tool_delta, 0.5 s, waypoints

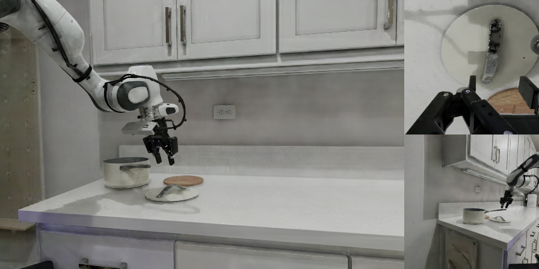R -136 143 939, 17 95 27, -84 0 55, 55. Camera 276, 0 5 100, 100 1 0

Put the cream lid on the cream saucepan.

R484509587502500506500
